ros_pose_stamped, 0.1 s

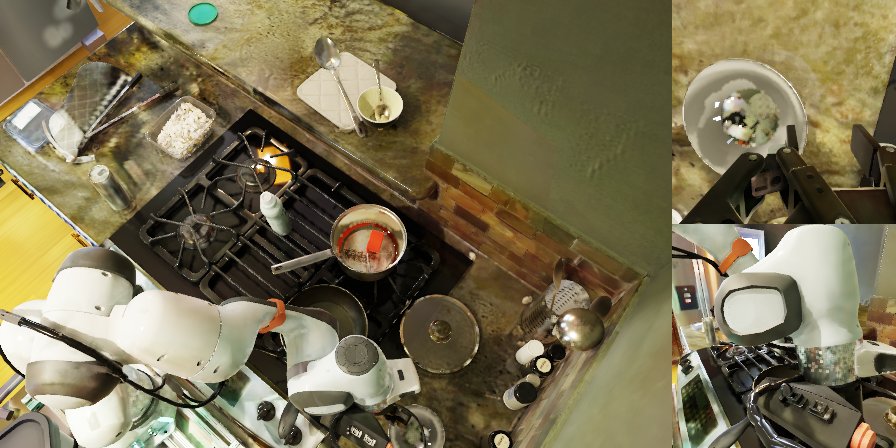R 324 -457 92, 1 -25 -97, -12 96 -25, 45. Camera 153 -486 1297, 34 30 -89, 64 -77 -1
pose: {position: {x: 0.3237, y: -0.4573, z: 0.0916}, orientation: {x: 0.062, y: -0.990, z: 0.124, w: 0.003}}
gripper: {position: 0.0446}

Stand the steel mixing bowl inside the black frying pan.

pose: {position: {x: 0.3302, y: -0.4711, z: 0.0626}, orientation: {x: 0.067, y: -0.989, z: 0.129, w: -0.006}}
gripper: {position: 0.0448}
